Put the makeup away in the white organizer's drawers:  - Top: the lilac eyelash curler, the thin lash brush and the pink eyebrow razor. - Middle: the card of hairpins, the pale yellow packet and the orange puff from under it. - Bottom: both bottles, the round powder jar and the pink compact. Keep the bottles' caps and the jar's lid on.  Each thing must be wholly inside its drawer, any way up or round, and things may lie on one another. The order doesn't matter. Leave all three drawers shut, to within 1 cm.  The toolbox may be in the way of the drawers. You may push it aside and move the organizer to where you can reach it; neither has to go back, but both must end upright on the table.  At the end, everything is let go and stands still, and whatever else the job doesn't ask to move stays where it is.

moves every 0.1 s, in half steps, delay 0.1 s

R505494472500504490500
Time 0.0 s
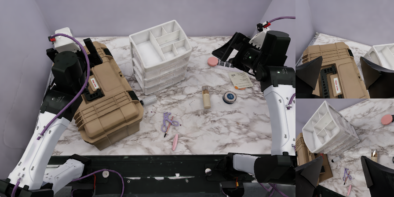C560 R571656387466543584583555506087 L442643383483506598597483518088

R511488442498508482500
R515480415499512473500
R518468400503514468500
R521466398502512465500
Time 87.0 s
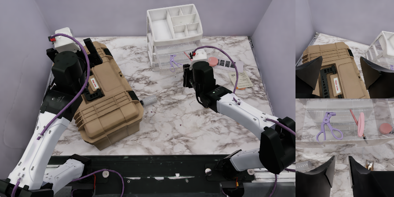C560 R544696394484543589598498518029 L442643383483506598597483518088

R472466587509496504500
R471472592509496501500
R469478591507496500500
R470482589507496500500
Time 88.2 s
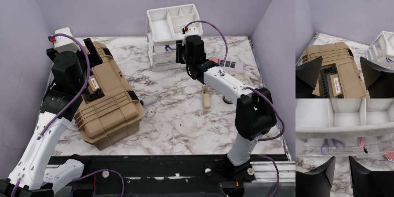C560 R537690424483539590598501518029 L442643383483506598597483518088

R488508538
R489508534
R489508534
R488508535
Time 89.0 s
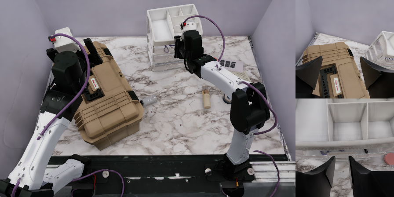C560 R536690429483539590598501518029 L442643383483506598597483518088

R491508523
R491508520
R491508520
R491508520
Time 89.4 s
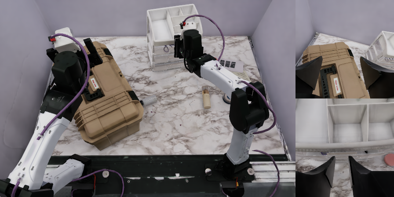C560 R536690430483539590598501518029 L442643383483506598597483518088

R493508517
R496506509
R499500504
R501496503
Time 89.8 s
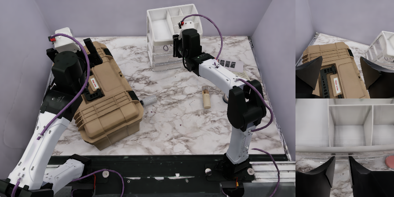C560 R535692431482540590598499520029 L442643383483506598597483518088

R501496503
R501496503
R501496503
R501496503
R501496503
R501496503
R501496503
R501496503
R501496503
R501496503
R499496502
R499496502
R499496502
R499496502
R499496502
R499496502
hold
R500496493
R501496484
R505498467
R509498448
R514524437507500500500
R518544432512500501500
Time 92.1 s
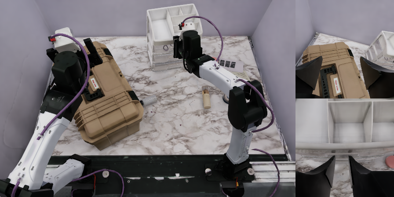C560 R536693430482539590598500520029 L442643383483506598597483518088

R514556437517500500500
R506570448514500500508
R501570457514500500508
R497566462513500502506
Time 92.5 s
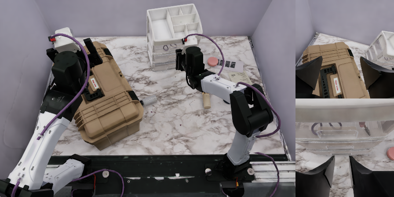C560 R539704422482534592598499520034 L442643383483506598597483518088

R496548471509500501500
R496568471
R497588466499500497500
R499610458
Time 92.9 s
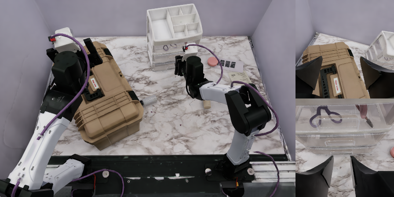C560 R539709421482526595598500519037 L442643383483506598597483518088

R499600458493500495500
R499584470
R496562481501500498500
R496562485
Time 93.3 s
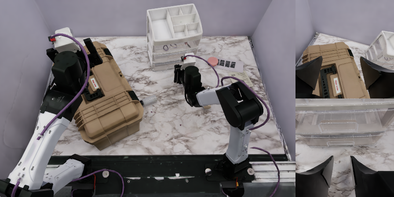C560 R539720419482525595598500519037 L442643383483506598597483518088

R498568479497498498500
R499554484493498495500
R497536491493498495500
R496526495493498495500
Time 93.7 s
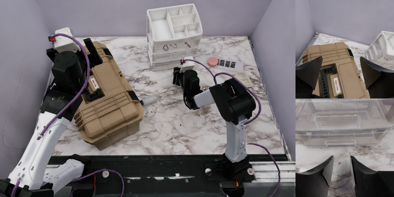C560 R539726420482522596598500519037 L442643383483506598597483518088

R494524501493498495500
R495520504492498497500
R497520505491500496500
R499522504491500496500
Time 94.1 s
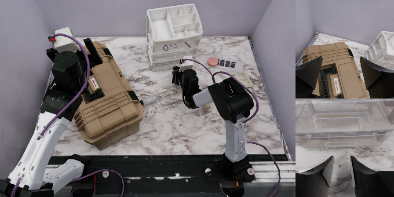C560 R538726422482521596598500519037 L442643383483506598597483518088

R498528499489498495500
R504536491486498493500
R503538485486498493500
R502536482486498493500
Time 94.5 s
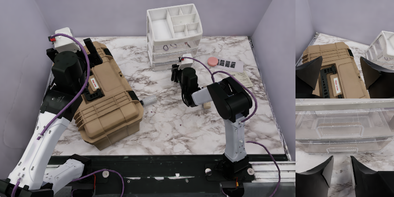C560 R537724424481519596598501519037 L442643383483506598597483518088

R502536482486498493500
R502536482486498493500
R504534483487498494500
R503528485489498495500
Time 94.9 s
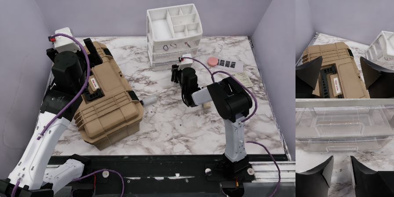C560 R537726424482521596598500519037 L442643383483506598597483518088

R504522488491500496500
R502516489494500498500
R503510492
R503504495
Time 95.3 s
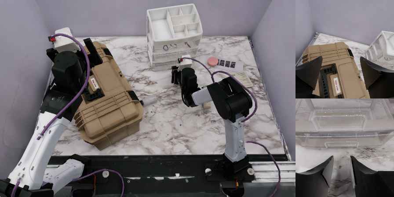C560 R537728423482526595598499519037 L442643383483506598597483518088

R502502497
hold
hold
R499496502
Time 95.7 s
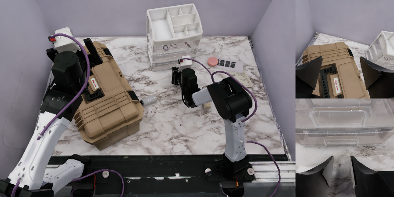C560 R537729422482526595598499519037 L442643383483506598597483518088

R499494502
R499494502
R501494503
R501496503
R499494502
R499496502
R499496502
R501496503
R499496502
R499496502
R494496513
R491498523
R489498534
R487498540
R488500538
R490506532
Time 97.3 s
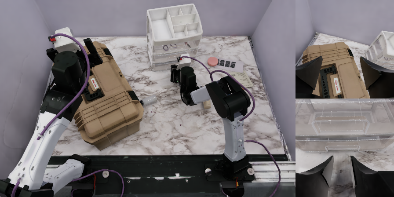C560 R536728426481524595598499519037 L442643383483506598597483518088

R494510523
R494512520
R492512519
R490508518
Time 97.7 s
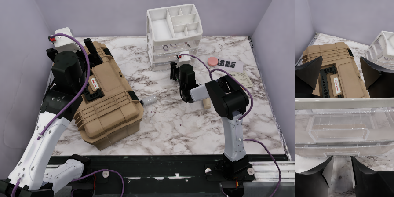C560 R536728429482524595598499518037 L442643383483506598597483518088

R490508518
R490512518
R490514518
R491514516
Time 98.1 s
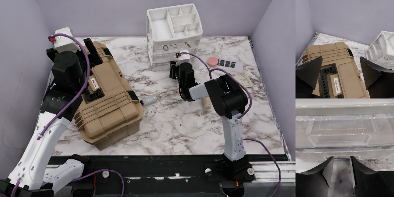C560 R535728431482524595598500518037 L442643383483506598597483518088

R494510513
R493506510
R494506508
R493506507
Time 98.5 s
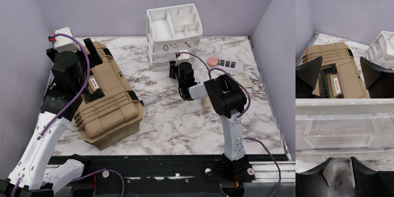C560 R535729432482524595598499519037 L442643383483506598597483518088

R493506507
R495504507
R497502505
hold
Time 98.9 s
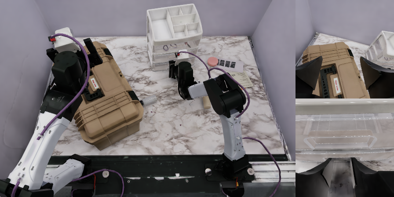C560 R534730432482526595598499519037 L442643383483506598597483518088

hold
R500498500501500498540
R500498500501500498540
R500498500501500498538
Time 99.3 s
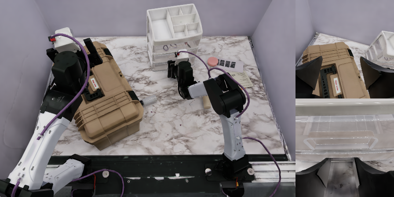C560 R535730433481526595598499520066 L442643383483506598597483518088

R500498500502500501520
R502498501502502501520
R502498501502502501520
R503498495503502499520
R504498491501500498520
R506498477502500501520
R509498465502500501520
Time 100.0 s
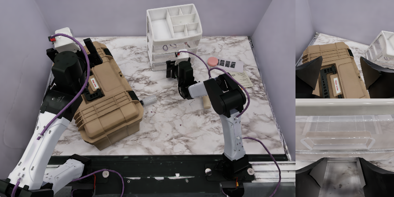C560 R535730433481526595598499520066 L442643383483506598597483518088

R513498446500500500520
R517500429498502499520
R518500420497502498520
R519498419497502498520
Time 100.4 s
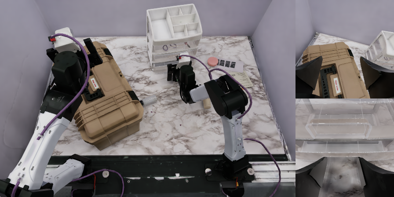C560 R536730426480525595598500521067 L442643383483506598597483518088

R518498420498504499520
R518498420498504499520
R518498420498504499519
R518498420498504499519
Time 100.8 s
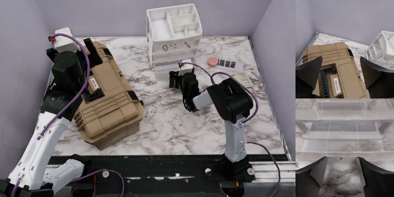C560 R538730415480525595598499521067 L442643383483506598597483518088

R518496420498504499519
R517496422498504499519
R514496441500504500519
R513496446500504500519
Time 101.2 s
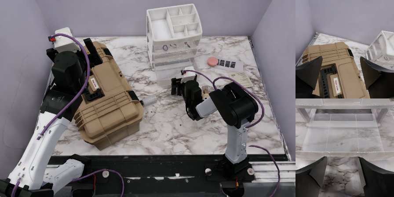C560 R540730406480526595598499521067 L442643383483506598597483518088

R511496452500504500519
R512496455500504500519
R510496461500504500519
R509496465500504500519
